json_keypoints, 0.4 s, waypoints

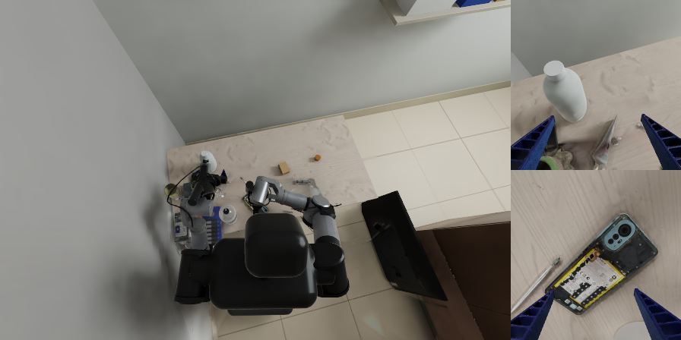R 303 8 54, 1 -1 -100, -100 4 -1, 92. L 441 224 235, 82 -12 -57, -13 -99 1, 103. Camera 65 31 1279, 33 -2 -94, -2 -100 1
{"right": {"points": [302.1, 9.0, 173.6, 358.9, 5.7, 54.0, 246.7, 10.6, 53.3]}, "left": {"points": [342.7, 237.9, 303.0, 432.5, 163.0, 235.8, 448.8, 285.3, 234.5]}}

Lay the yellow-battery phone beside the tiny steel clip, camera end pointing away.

{"right": {"points": [300.4, 10.6, 171.6, 342.0, -27.2, 51.9, 259.7, 47.5, 51.4]}}
